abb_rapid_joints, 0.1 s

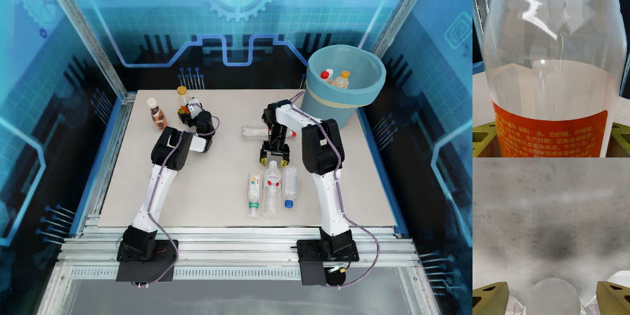R joints 20 136 108 -83 -11 26, 328 -145 28, -42 6 -91, -13 -99 0, 59. L joints -20 157 98 61 -58 1, 615 235 53, 78 62 0, 62 -78 0, 56. Camera -116 0 852, 50 0 -86, 0 -100 -1
T_ROB_R: MoveAbsJ [20.4,136.4,107.6,-83.4,-11.1,26.1], vmax, fine, tool0;
T_ROB_R: g_MoveTo 59.3;
T_ROB_L: MoveAbsJ [-19.5,157.4,97.9,60.6,-58.4,0.6], vmax, fine, tool0;
T_ROB_L: g_MoveTo 56.0;

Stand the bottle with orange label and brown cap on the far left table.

T_ROB_R: g_MoveTo 55.8;
T_ROB_L: g_MoveTo 21.9;
